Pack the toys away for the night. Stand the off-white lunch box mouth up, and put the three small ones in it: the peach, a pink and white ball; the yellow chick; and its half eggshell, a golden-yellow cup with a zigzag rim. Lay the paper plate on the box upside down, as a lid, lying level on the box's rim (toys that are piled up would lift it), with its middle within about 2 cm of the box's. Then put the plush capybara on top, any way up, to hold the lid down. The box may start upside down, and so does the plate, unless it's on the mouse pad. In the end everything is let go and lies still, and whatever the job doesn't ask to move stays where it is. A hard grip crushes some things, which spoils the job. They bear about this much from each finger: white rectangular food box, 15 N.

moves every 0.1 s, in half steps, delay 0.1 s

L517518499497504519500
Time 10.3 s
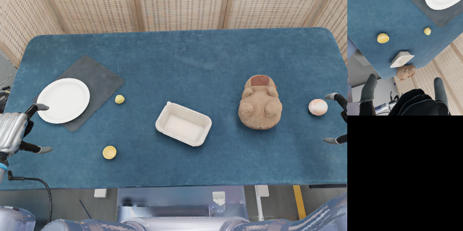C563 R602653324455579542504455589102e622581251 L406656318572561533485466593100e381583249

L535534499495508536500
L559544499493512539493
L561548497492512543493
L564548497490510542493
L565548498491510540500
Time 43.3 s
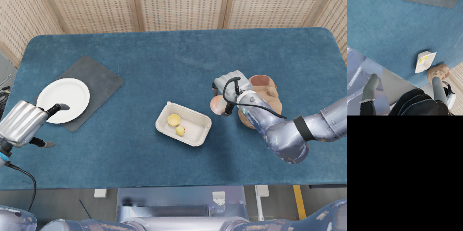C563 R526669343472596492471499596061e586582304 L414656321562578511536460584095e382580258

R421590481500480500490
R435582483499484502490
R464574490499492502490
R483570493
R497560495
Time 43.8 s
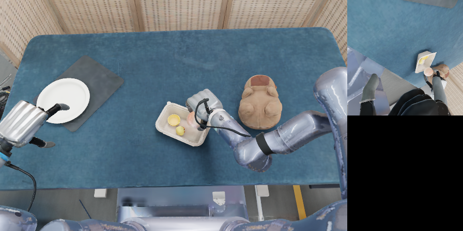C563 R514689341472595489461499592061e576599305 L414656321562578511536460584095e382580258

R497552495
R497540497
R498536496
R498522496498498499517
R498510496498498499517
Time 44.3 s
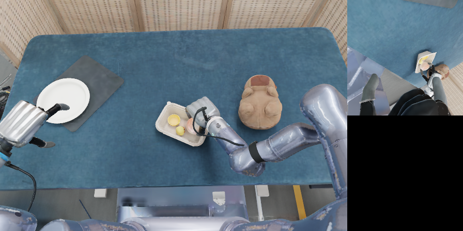C563 R514699340473595488461500592061e574606303 L414656321562578511536460584095e382580258

R498500499500500500515
R500500500500500500505
hold
hold
hold
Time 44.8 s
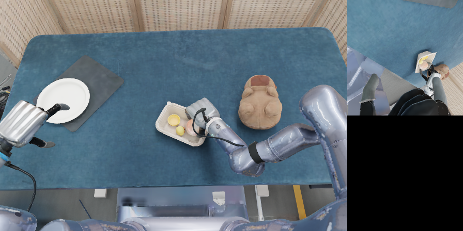C563 R514699340473596488460500592065e575605303 L414656321562578511536460584095e382579259

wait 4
R499470502 L487516515492500515500
R499440502 L472534529483502528500
R523412507507504504506 L462544544476502537500
R549404508510508506506 L457552550473502543500
R593422509516516509509 L455556551473502546496
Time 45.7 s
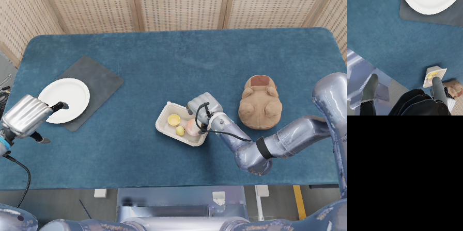C563 R517684339470595491462497592068e581599303 L405665329540592498544482588095e384574266

R620442509519520511508 L457556550472502544500
R636454505521522510511 L457556550470502543500
R632450507522520511509 L455556551470504546500
R632450504522520511511 L451556553472504547500
R632452504522520511508 L452556551473502546500
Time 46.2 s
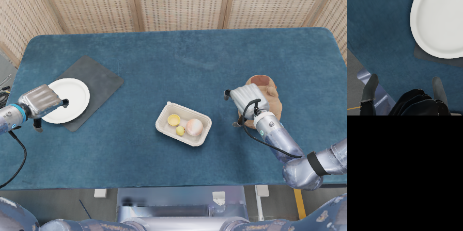C563 R548670341460590514480477595080e601593292 L393680341500597474545523586095e391569280

R634452505522520511510 L464546541480502535500
R635452504521520510508 L476536530483500525500
R625454503519520509510 L487518515491500513500
R616458504520518507508 L496504507
R587468501516512506507
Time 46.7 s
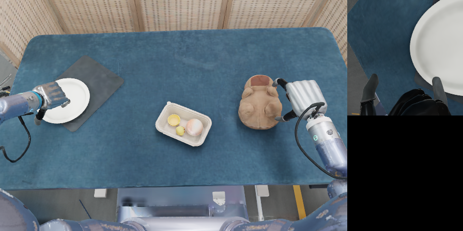C563 R579659343454581537500459591091e613588278 L388687348482591463539541582095e397572289

R564478500510510504505
R530488499504504501500
R513494501
hold
hold
